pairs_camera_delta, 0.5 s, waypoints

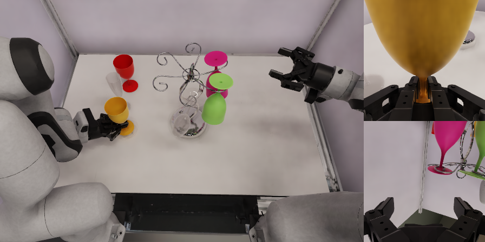R 292 -184 770, -90 -39 21, -44 82 -36, 85. L -242 11 1028, 80 -18 58, 49 75 -44, 10. Camera 947, -1 -50 -87

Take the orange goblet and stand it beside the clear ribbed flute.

R: position x=+0 y=+0 z=+1 rotation rx=-0.1 ry=+0.0 rz=+0.4 grip=+1 | L: position x=+0 y=+10 z=+19 rotation rx=+0.1 ry=+0.1 rz=+0.4 grip=-10
